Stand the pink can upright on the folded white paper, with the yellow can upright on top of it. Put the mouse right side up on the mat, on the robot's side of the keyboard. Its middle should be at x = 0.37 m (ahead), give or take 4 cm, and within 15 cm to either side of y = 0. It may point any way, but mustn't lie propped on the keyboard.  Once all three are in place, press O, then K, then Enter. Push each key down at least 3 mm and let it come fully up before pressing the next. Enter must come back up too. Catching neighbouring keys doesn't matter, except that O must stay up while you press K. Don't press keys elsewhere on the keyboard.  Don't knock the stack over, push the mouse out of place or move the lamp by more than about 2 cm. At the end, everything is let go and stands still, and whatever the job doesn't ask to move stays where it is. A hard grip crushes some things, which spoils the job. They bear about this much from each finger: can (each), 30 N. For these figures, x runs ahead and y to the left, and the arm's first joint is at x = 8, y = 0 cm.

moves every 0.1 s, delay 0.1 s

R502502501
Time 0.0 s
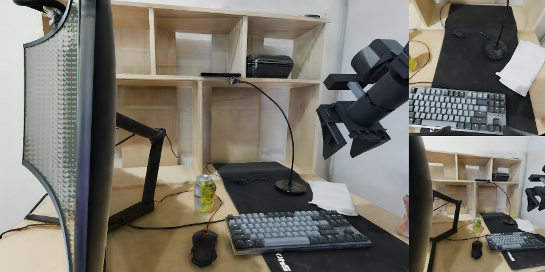C510 R585535367489567573598498517073

R509507505501503500500
R519514511503507501500
R532524516504511501500
R544536516505514501500
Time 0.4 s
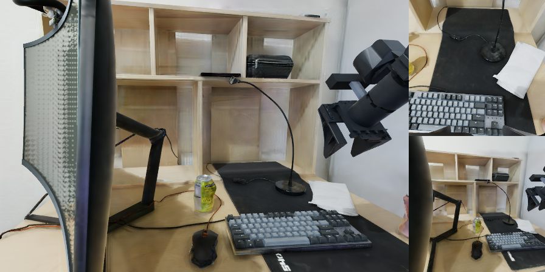C510 R588536369491565575599498514073

R552541516506516501500
R558541513509518501500
R562538510512519500500
R564535504514519499500
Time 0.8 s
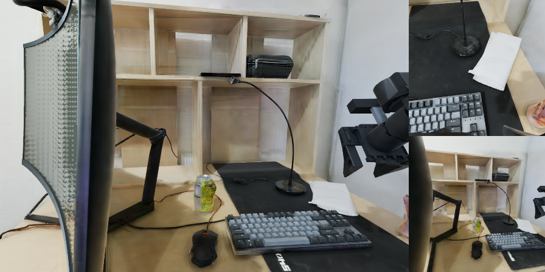C510 R607550372507563577600498493073

R563532498515519498500
R560528491515519498500
R554524487515517497500
R546519484514515496500
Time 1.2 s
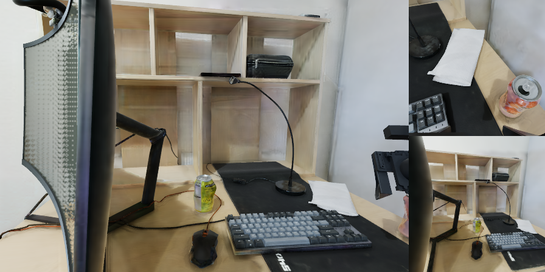C510 R628565368526557578595498470073

R537514483512513496500
R527508486511509497500
R518502492509506497500
R508500497506503498500
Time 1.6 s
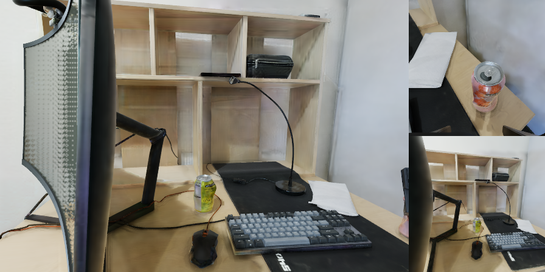C510 R639571362538550578590498457073

R501500500504500499500
R499502499
R497505497
R497508495
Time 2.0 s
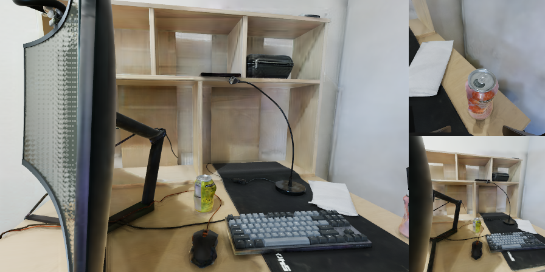C510 R642569363541544580589498455073

R497509495
R497508495
R498504497
hold
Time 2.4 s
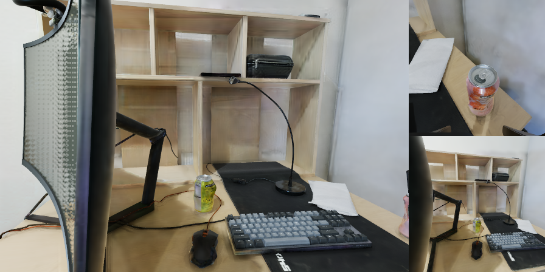C510 R641571362541545580589499455073

hold
hold
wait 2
R506506506500503500500
R513511512500505500500
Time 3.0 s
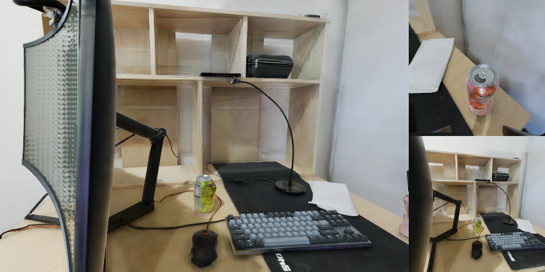C510 R641570362541544580589499455073

R518515519499506500500
R522515523499507500500
R523502527502506498500
R524491530505505497500
